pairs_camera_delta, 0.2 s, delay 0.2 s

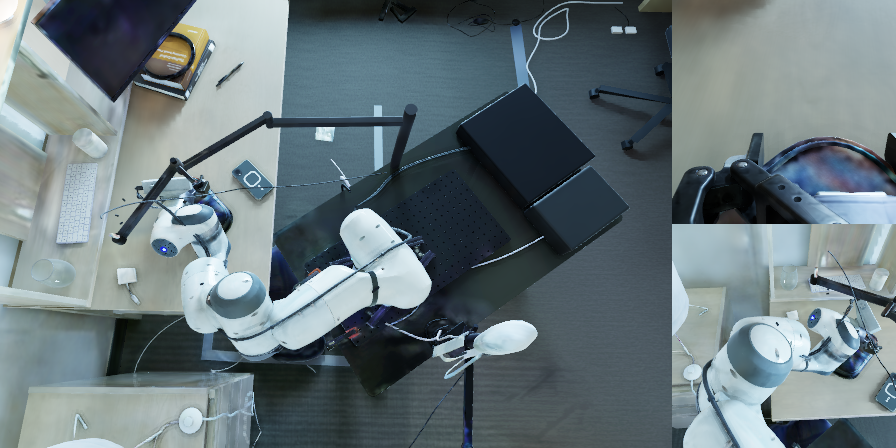R -488 -152 1340, -10 -64 76, 99 -9 5, 87. Camera 1291, 0 -28 -96

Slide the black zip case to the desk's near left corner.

position x=+27 y=+67 z=-19 rotation rx=+0.2 ry=-1.7 rz=-9.7 grip=-1
